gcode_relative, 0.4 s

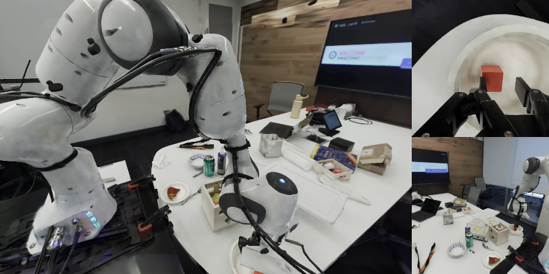R 418 -344 50, -1 1 -100, -64 77 2, 43. Camera 126 -511 649, 46 77 -44, 86 -52 0

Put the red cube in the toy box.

G91 G1 X-0.2 Y0.3 Z-0.4 A0.0 B0.0 C0.0 S42.6
